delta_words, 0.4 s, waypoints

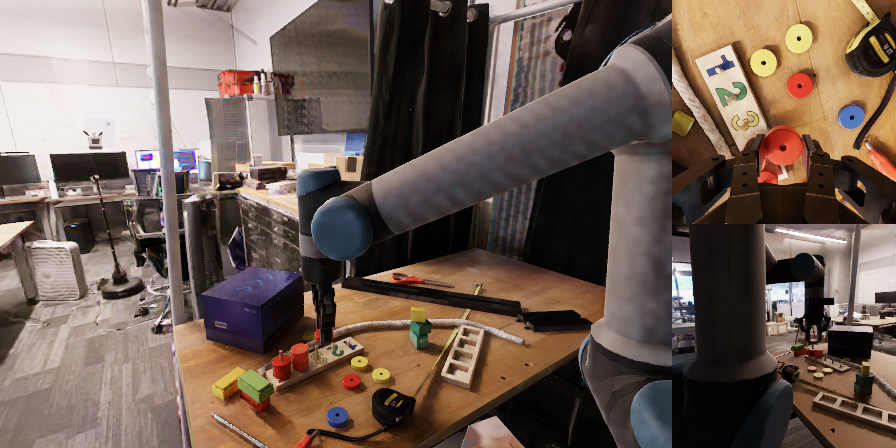R -32 352 582, 0 100 0, 21 0 -98, 33. Camera 471, -1 24 97, 100 3 0

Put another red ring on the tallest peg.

R left 85 down 6 away 7 ccw 19 close 32
